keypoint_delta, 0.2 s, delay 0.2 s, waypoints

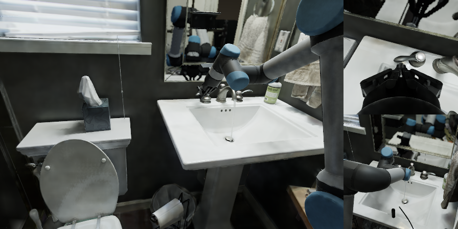R 180 334 922, -25 87 43, 87 0 49, 1. Camera 512, 2 44 90, 100 -5 0

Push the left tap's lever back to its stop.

R485501509511499509505499502
